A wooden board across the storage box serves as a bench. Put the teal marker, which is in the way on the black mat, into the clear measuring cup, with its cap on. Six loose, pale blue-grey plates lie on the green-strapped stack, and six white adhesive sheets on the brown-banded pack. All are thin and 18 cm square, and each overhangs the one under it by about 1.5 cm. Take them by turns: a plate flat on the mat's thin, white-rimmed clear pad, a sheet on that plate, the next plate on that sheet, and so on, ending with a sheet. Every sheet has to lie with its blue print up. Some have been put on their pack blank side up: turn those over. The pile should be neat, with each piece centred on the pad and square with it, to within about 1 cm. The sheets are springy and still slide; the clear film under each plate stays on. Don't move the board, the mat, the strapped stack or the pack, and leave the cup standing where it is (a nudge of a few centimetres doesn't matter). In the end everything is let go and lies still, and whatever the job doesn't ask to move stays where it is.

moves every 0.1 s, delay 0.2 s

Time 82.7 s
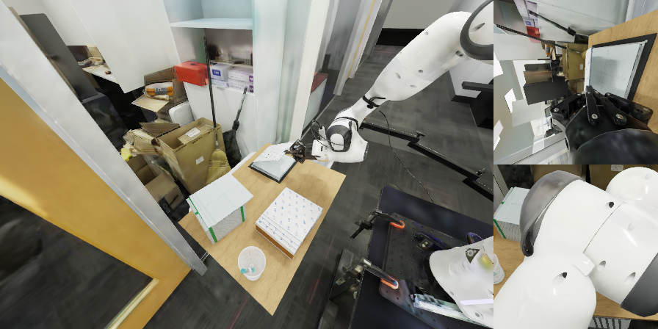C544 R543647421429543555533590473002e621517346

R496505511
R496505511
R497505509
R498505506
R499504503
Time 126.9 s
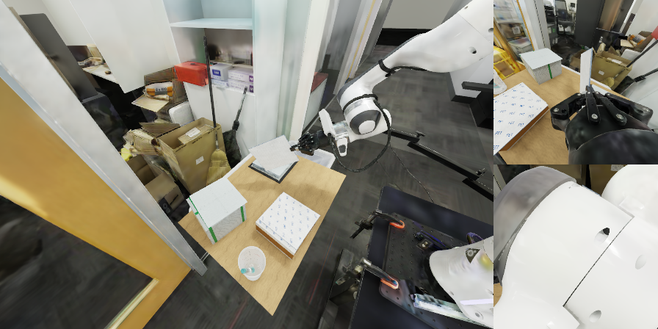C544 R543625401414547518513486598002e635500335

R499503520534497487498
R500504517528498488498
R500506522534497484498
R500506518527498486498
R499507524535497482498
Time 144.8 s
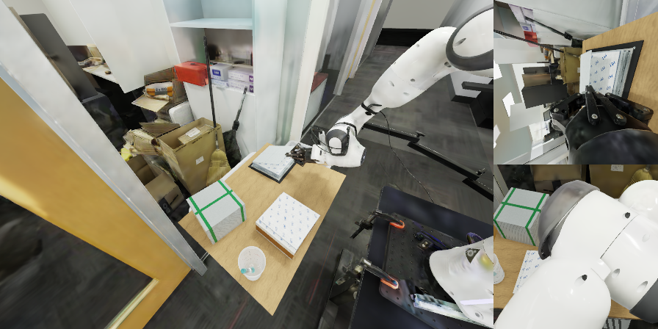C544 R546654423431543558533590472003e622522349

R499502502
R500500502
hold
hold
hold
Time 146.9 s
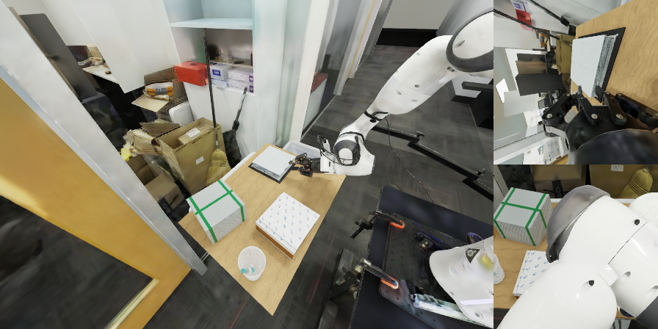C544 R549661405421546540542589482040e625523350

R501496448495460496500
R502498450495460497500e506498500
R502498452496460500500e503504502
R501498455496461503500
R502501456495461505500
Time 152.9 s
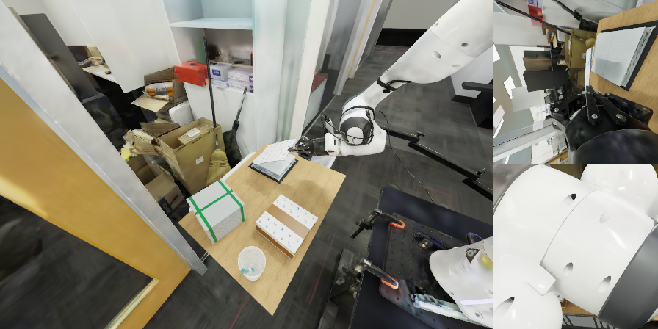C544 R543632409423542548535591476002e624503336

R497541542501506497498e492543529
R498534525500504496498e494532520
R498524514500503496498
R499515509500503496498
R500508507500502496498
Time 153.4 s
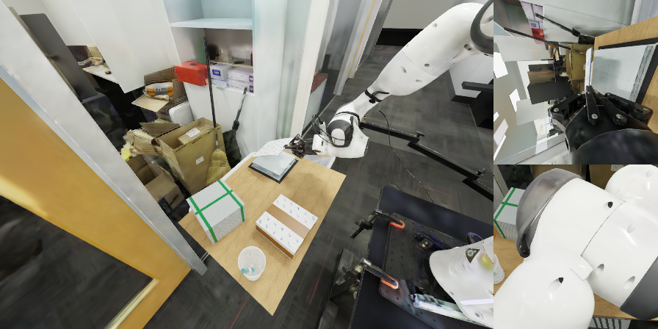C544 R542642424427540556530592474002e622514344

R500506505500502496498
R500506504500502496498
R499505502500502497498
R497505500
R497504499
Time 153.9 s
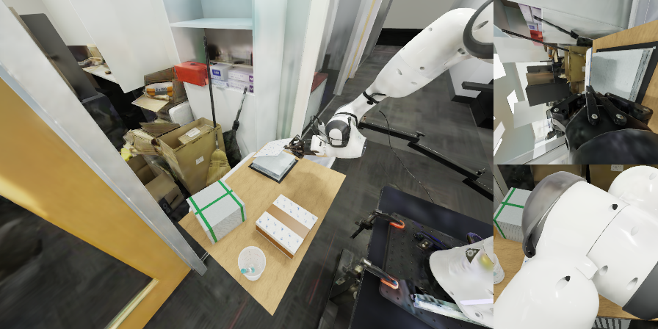C544 R543643426429542557532591473002e622516346

R498503500
hold
R502500501
R502499501
R502499501
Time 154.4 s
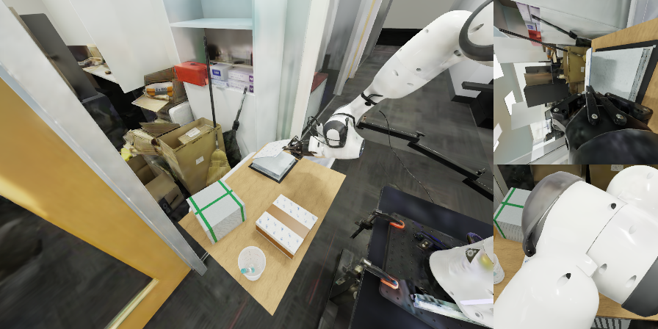C544 R541645426430543558533590473002e621517346

R502499501
R502499500
R502499500
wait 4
R501509497
R501519496500501500498
R504530493
R505536491
R504535492
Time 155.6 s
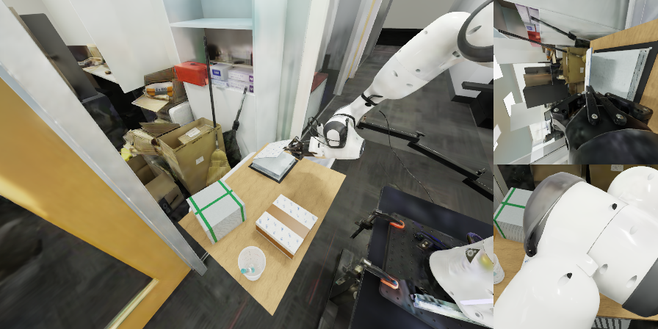C544 R543647426431544558533590472002e621518346

R504531494
R501520498
R498510501502500502498e505512507
R496502503503500502498e504508504
R496499504502500502498
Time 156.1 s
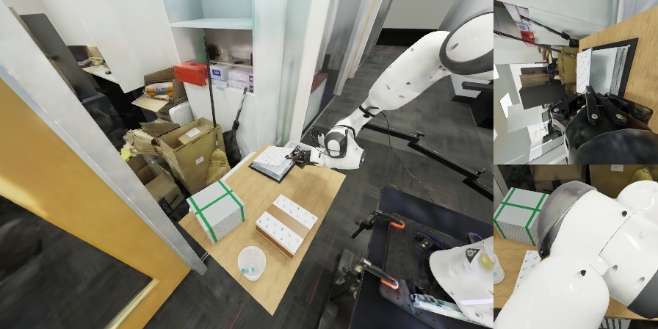C544 R546659422432545558534589471002e620524349

R496498503502501502498
R496499502502501502498
R496499501
R498501500
R500501501
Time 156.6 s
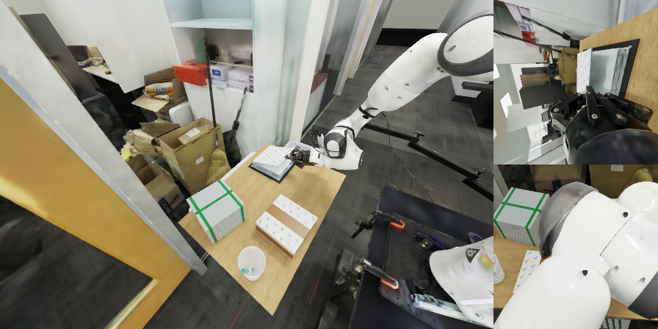C544 R545658423432544559534590472002e621525350

hold
hold
hold
hold
hold
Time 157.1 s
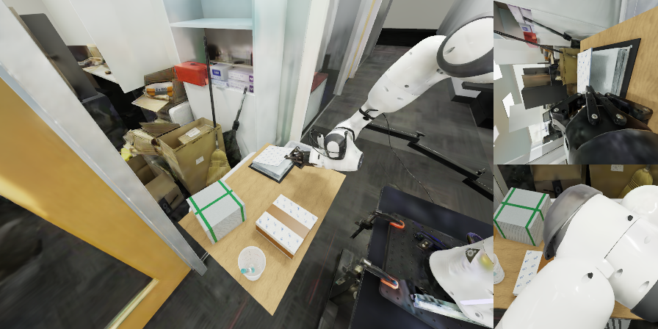C544 R545658423432543559533590473002e621526350

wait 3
R499499500500499500538
R498499501500499500538
R498504500500499500534
R499510499499499500524
R507513492499499500514
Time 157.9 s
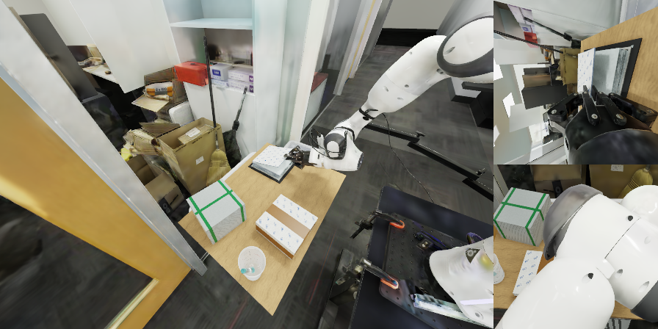C544 R545658423432542559533591473020e622526351

R515514486
R520499484
R523483482e521478493
R523466481e523465487
R521453480
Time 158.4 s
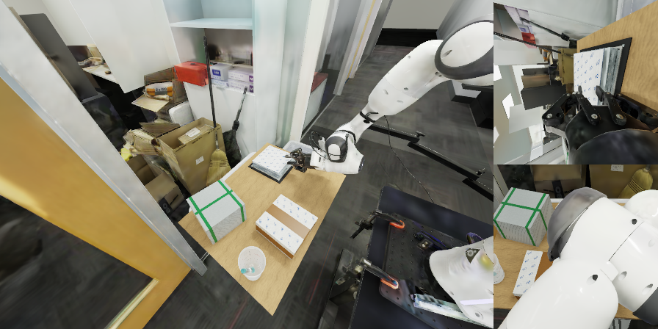C544 R548662421432543560533590472040e624526351

R517452481
R513458480501497500500
R508471481500497499500
R505482483499497500500
R504490486
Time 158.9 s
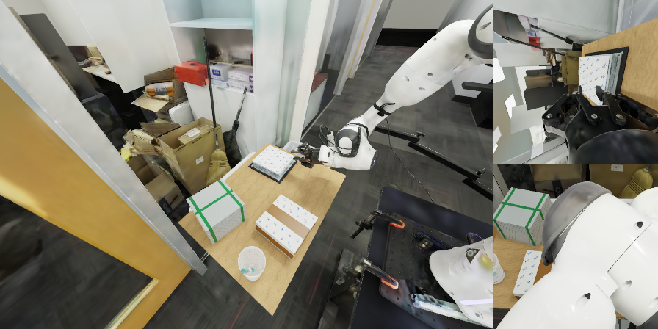C544 R553650419433542561532591473040e629518348

R504494489
R504494491
R503494492
R503493493
R501494495
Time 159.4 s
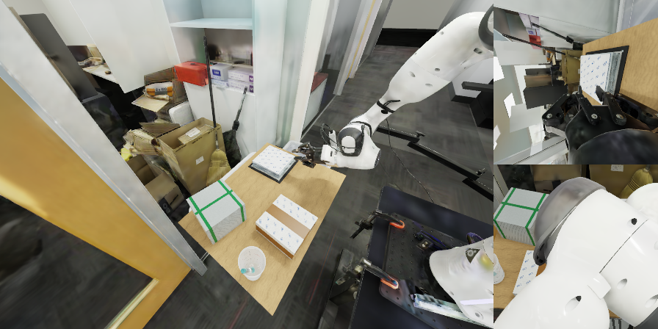C544 R554649416432542560533591473040e629515346

R500495497
R499497499
hold
hold
R500502501
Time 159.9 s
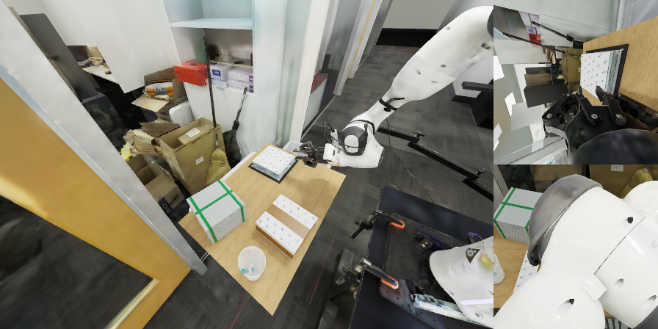C544 R554647415431543559533590473040e630513345

R500502501
R500502501
R500502501
R500502501
R500502501
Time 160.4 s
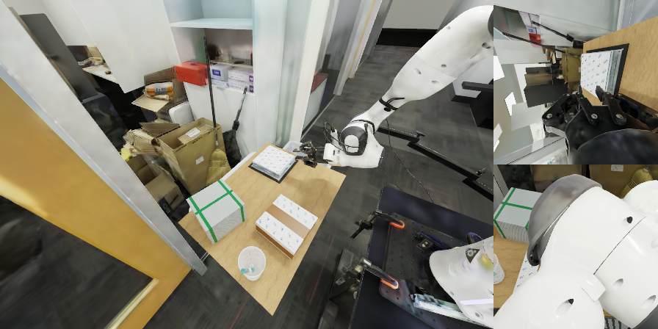C544 R554646415431543559533591473040e630512344

R500502501
R500502501
R500502501
R500502501
R500502501
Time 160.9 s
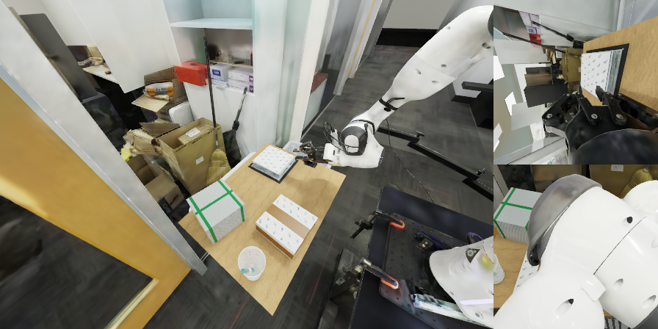C544 R554646415431542559533591473040e630512344

R500502501
hold
hold
hold
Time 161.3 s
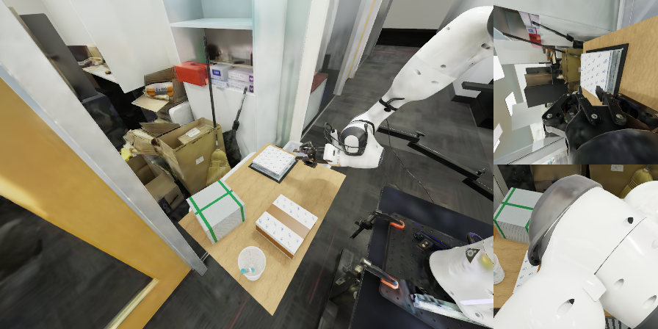C544 R554647415431542559532591473040e630513345

done
